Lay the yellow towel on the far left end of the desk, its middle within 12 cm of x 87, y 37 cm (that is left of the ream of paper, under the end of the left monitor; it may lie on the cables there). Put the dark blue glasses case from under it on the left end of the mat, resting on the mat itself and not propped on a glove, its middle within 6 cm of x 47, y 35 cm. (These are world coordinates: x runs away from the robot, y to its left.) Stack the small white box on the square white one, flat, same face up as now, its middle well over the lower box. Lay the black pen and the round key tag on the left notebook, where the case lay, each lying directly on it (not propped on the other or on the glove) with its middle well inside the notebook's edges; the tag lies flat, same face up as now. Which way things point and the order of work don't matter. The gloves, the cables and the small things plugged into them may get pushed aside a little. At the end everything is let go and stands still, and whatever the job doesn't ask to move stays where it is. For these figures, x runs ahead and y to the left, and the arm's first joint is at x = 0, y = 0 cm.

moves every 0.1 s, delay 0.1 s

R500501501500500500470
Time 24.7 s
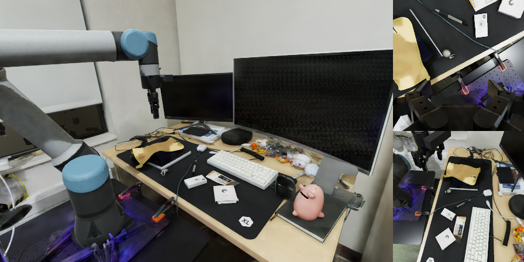C520 R455552443498600499531499405085

R499501501500500500470
R499502502500500500472
R499502502500500500487
R499502502
R499502500
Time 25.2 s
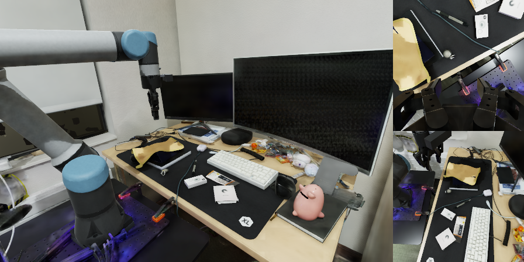C520 R455552444499600499531499405055

R499502500
R499502499
R499502500
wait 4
R500501501
R503501507497499500500
R506503516494497500500
R509506527490495499500
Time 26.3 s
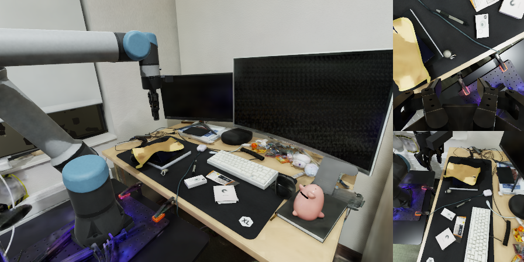C520 R456552445498600497532498405055

R510510537488494497500
R509515548486493495500
R506521559485492494500
R499528569485490492500
R491536577485489489500
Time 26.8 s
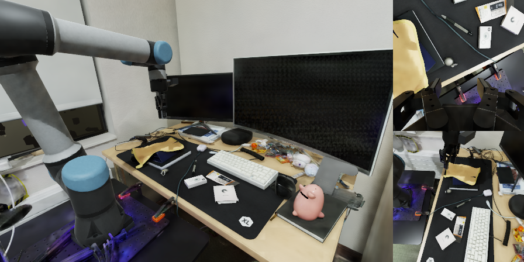C520 R459559465505597477541477412055

R480544581486488487500
R470552582487487485500
R460557579489487485500
R453559573491486484500
R448559565493487485500
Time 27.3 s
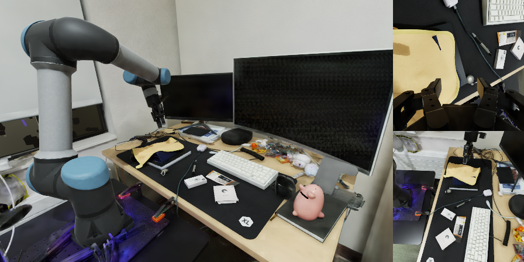C520 R448581500531586460549450428055

R448555554495488486500
R453549542497490489500
R463538529499492491500
R476524518499495495500
R489510508500498497500
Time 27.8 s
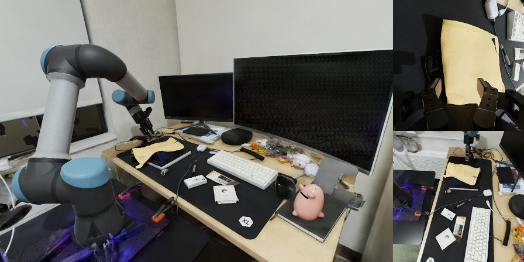C520 R428604520552576462549436440055

R497502503
hold
hold
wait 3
R507509497
R519525489
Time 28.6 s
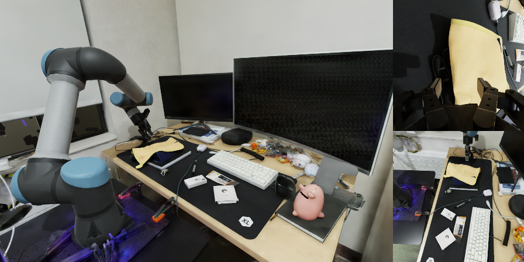C520 R426605522554575462549436441055

R524532484
R516521488
R505507495
hold
hold
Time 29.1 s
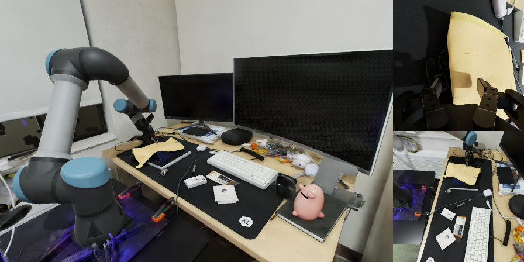C520 R432613518554575462548436441055

hold
hold
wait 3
R501500500500500500460
R501500500500500500460
R500500500500500500460
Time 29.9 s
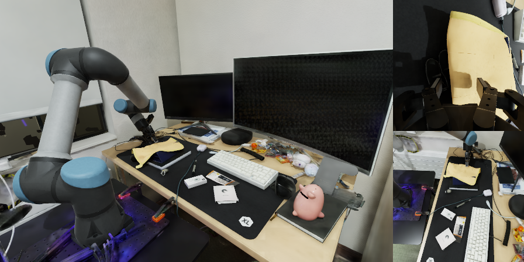C520 R432613518554575462548436441053

R500500500500500500461
R500499500500500500474
R500498500500500500484
R500494500500500500484
R500490500500500500484
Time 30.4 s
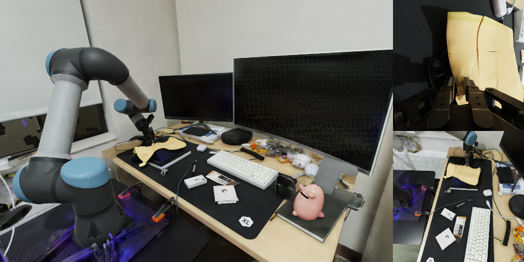C520 R432613517554575462549435441016

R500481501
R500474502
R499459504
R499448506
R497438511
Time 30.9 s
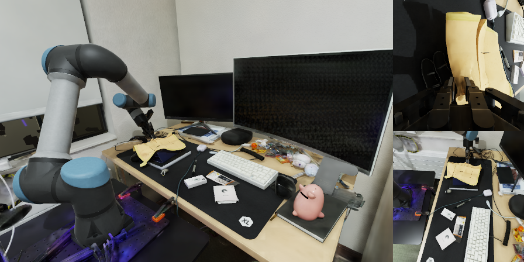C520 R432603518554575461549435442015

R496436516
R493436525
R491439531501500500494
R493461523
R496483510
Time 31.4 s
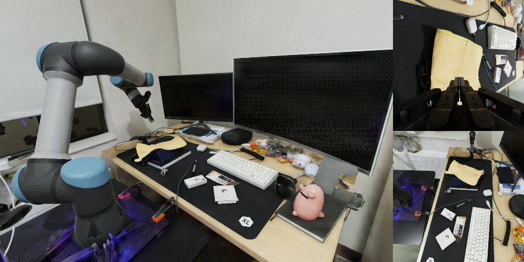C520 R430577527554575461548435441001

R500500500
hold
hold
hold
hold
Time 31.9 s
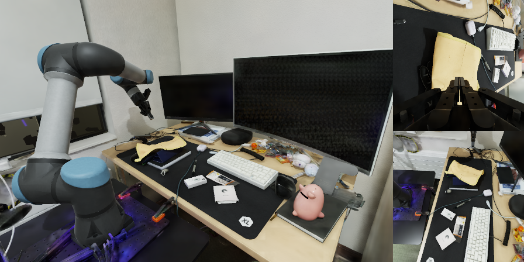C520 R430575528554575462548435441001

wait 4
R500501500500500500540
R500502500500500500540
R500503500500500500540
R500503499499500500540
R500504499499500500533
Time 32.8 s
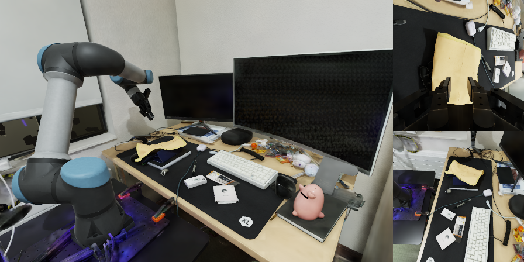C520 R430575528554575462548435441032

R500504499499500500522
R500505500500500500510
R500506499
R500505499
R500503499
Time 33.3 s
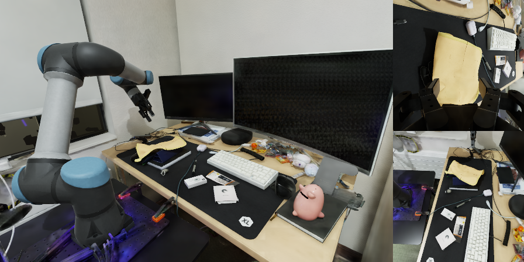C520 R430576528554575462548435441060

hold
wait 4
R503532499500503500500
R507587493500509500500
R508609488500512500500
R505571490500508500500
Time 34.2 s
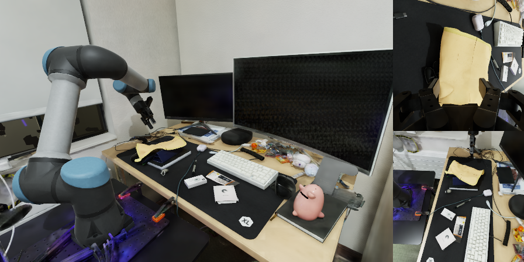C520 R431594526551575459545435438060

R502522496
hold
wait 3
R506507496
R516521486
R520526481
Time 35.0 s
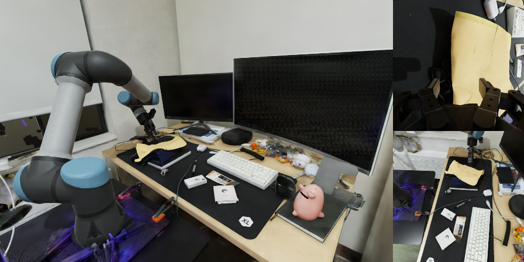C520 R433608523549575456542435436060

R514516487
R505503497
R501498501
R500498501
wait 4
R501500500
R501501499
R502502499
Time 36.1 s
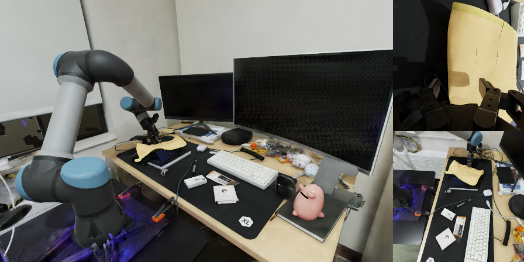C520 R437613519549575456542435436060

R501502499
R502502499
R501503498
R502503497
R502503497
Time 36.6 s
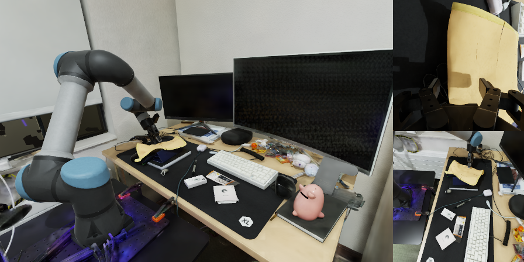C520 R438614519549575457542436436060

R501503498
R500502499
hold
R500502499
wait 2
R500501499500500500460
R500501499500500500460
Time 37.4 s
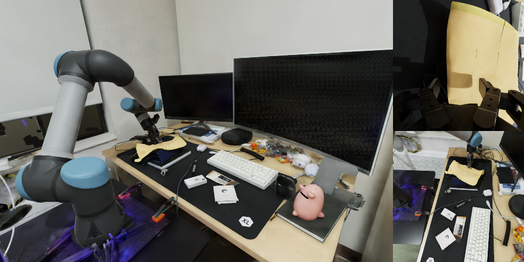C520 R438614519549575457542436436060

R500501499500500500460
R500500500500500500460
R500499500500500500471
R500498500500500500473
R500495500500500500474
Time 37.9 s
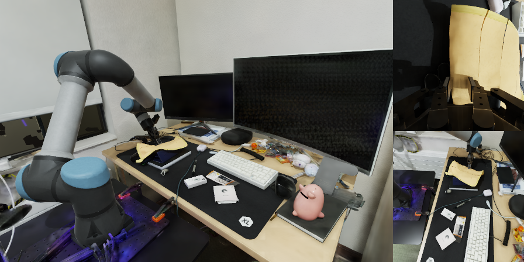C520 R438614519549575457542436436026

R500492501500500500474
R500493501
R500495501
R500497501
R500497501
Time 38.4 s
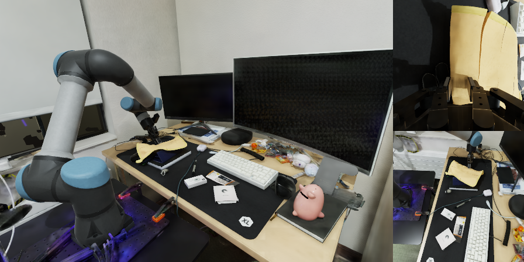C520 R438613518549575456542435436025

R500498501
R500498501
R500498501
hold
hold
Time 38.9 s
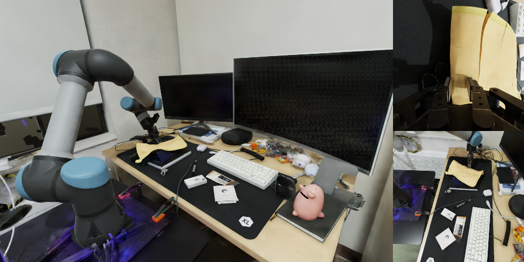C520 R438613518549575456542435436024

hold
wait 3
R500496500
R500492500
R500483500
R500477500
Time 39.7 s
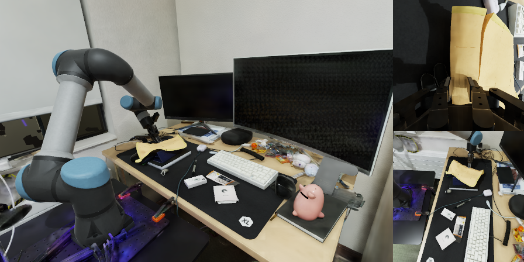C520 R438611519549575456542435436024

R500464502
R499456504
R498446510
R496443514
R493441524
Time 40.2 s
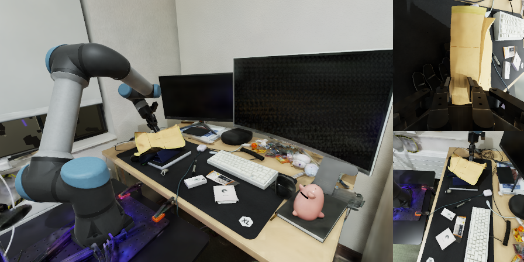C520 R438595520549575456542435436023

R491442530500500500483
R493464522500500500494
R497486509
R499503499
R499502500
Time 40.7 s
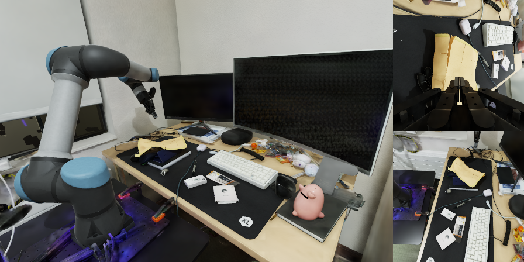C520 R436574529550575457542435436001

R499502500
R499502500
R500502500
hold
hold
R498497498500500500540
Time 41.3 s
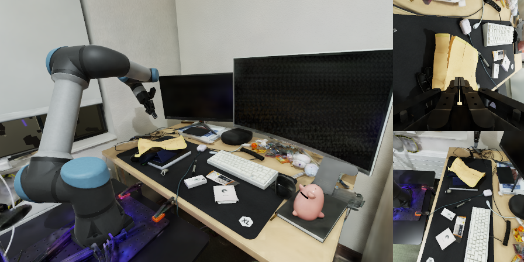C520 R436575529550575457542435436001

R495493495500500500540
R496493496500500500540
R498496498500500500529
R500499500500500500517
R500499499500500500506
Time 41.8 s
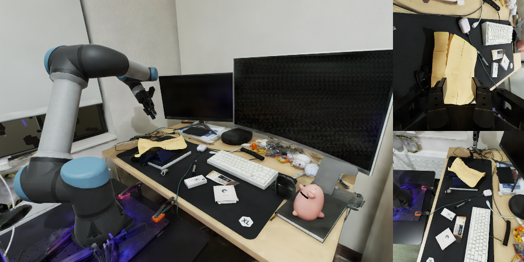C520 R434573528550575456542435436041

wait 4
R499500500
R496503500501497500500
R491508500502493500500
R486513498503489499500
R482516497504487498500
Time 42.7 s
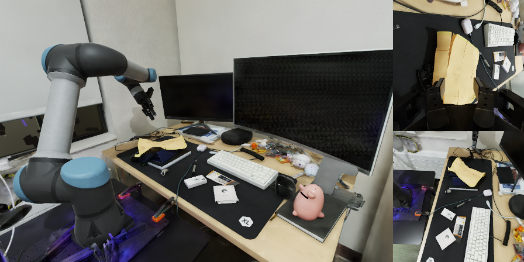C520 R432575528552576460545436437044

R479517494505485497500
R476518491505483497500
R474518486506482496500
R473518481506481496500
R473517476506481495500
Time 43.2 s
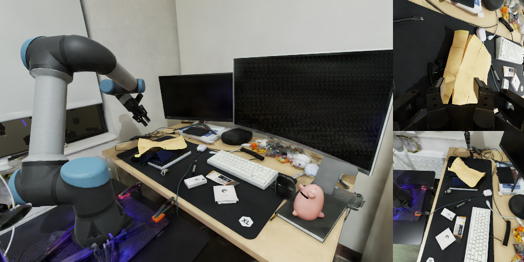C520 R422583524563575480557439445044

R474515472505481495500
R476512468506482494500
R479509466506483494500
R482507464505484494500
R485505465504486494500
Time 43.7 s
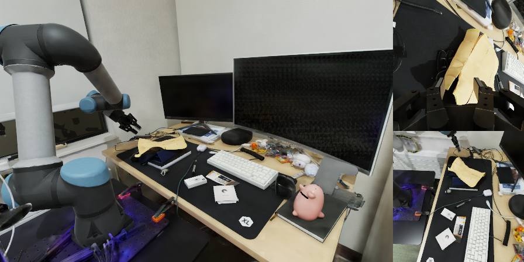C520 R411589511571570506566438457044

R488503467504488495500
R491501472504490496500
R494501478503493497500
R497500486501496498500
R499500494
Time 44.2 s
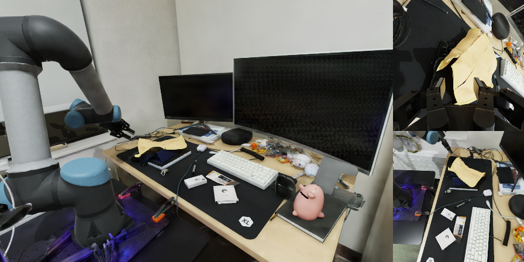C520 R406591498573565521568436464044

hold
hold
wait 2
R503504502501500499500
R512514507501500496500
R524526510501500493500
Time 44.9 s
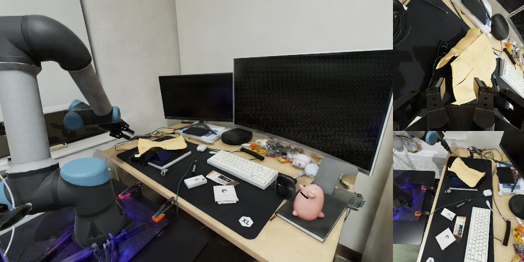C520 R407591497574564522567435465044

R532533510501500491500
R532531506501500492500
R524523503501501494500
R513511500500501497500
R504504500
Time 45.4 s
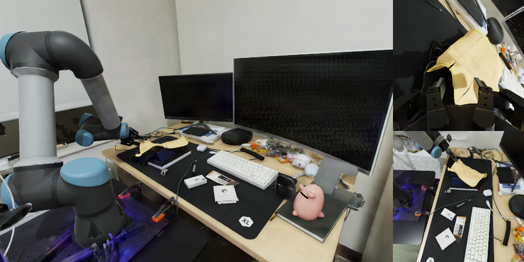C520 R418603500580555523560429463044

hold
hold
hold
hold
R501500500500500500460
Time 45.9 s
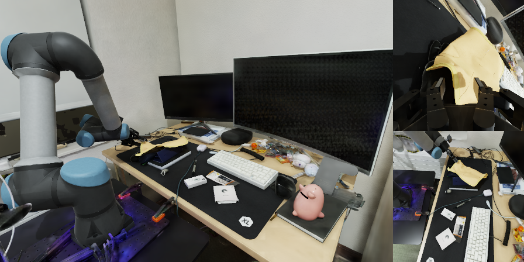C520 R419603500581555523559428463044

R501500500500500500460
R500499500500500500460
R500499500500500500473
R500497500500500500487
R500496500500500500490
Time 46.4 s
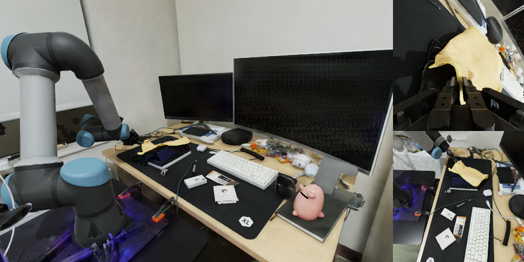C520 R419603500581555523559428464010

R500494500500500500490
R500493500500500500490
R500494501
R500497501
R500498501
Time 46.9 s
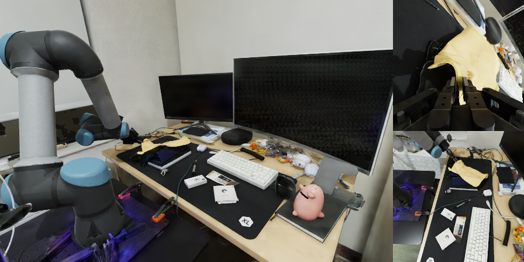C520 R419601500581555523559428464010

hold
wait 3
R500503499501499495540
R499505498502499490540
R499506497501499491540
R499505497501499492531
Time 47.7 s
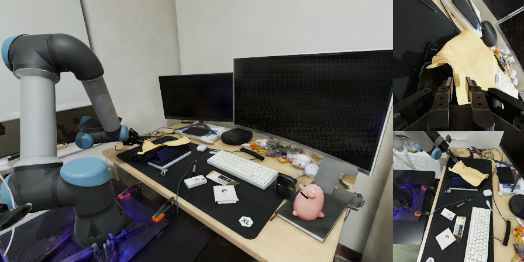C520 R419602500584548524554424463027

R499506497500499492519
R498507496501499491507
R501506498500500495500
R503505500
R504504501
